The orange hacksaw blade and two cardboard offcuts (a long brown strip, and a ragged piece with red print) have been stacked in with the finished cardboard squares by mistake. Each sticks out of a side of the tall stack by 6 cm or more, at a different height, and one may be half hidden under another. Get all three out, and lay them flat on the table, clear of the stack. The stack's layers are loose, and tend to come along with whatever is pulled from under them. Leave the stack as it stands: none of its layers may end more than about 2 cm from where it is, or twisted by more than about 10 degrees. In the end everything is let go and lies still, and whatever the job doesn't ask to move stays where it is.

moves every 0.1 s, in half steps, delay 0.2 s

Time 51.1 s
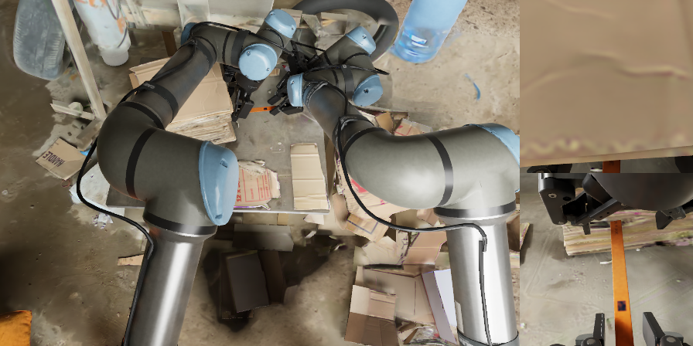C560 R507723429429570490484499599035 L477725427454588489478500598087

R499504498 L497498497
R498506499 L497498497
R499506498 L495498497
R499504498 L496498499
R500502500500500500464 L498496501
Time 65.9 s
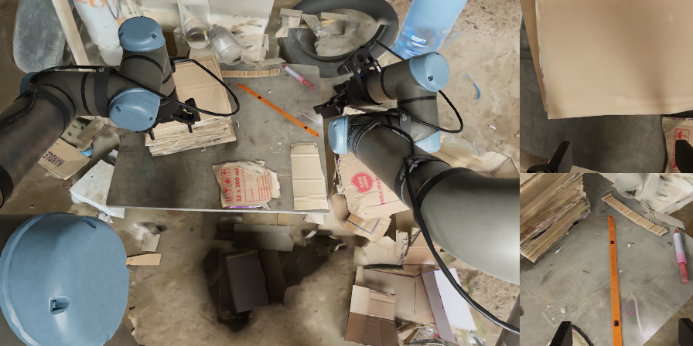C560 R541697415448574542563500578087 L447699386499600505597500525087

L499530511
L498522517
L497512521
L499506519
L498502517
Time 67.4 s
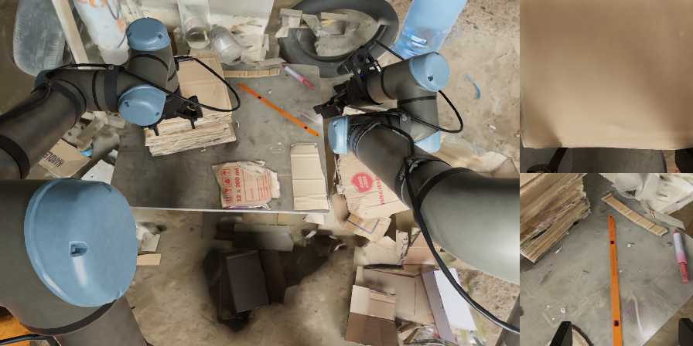C560 R541697415448574542563500578087 L447706394499600505597500525087

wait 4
L503462481
L507422459
L508384452
L509376462
L505372474
L507372471
L504406478
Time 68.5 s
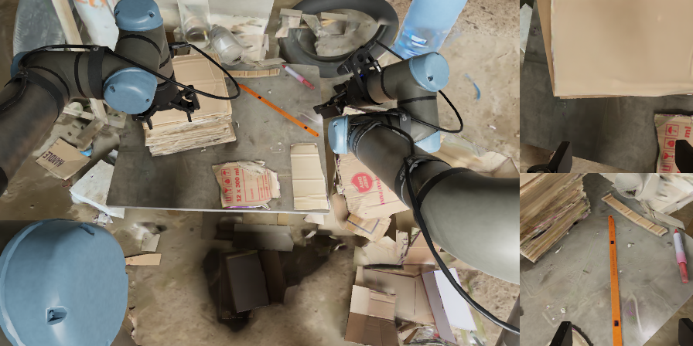C560 R541697415448574542563500578087 L448687387499600504597500525087

L505440486
L503478495
L501488498
L501496498
hold
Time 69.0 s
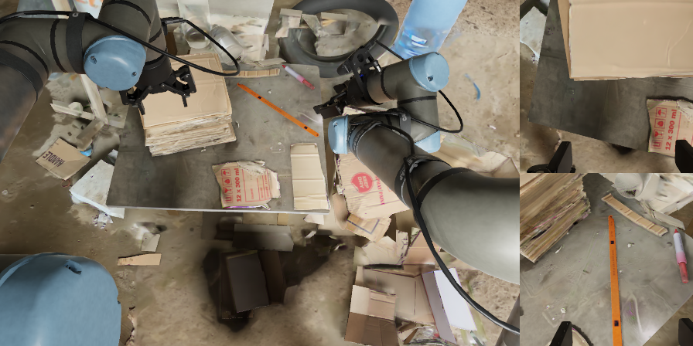C560 R541697415448574542563500578087 L448671383499600504597500525087

hold
hold
hold
hold
hold
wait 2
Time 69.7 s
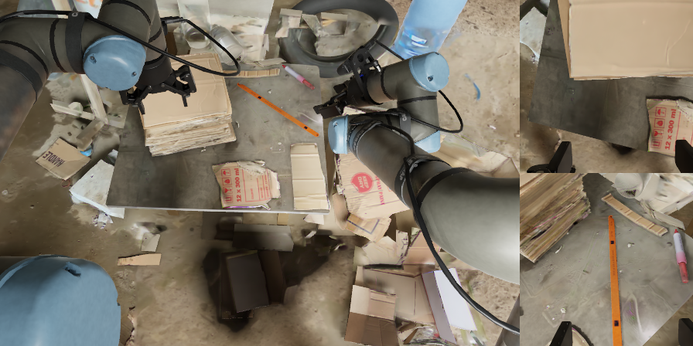C560 R541697415448574542563500578087 L449670383499600505597500525087

hold
hold
hold
hold
hold
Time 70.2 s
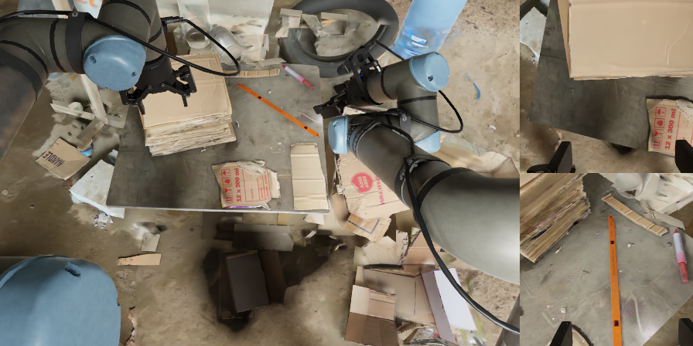C560 R541697415448574542563500578087 L449670383499600505597500525087

hold
hold
hold
hold
hold
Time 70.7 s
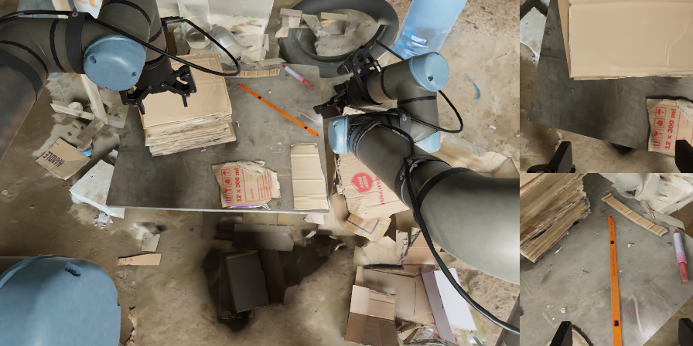C560 R541697415448574542563500578087 L449670383499600505597500525087

done
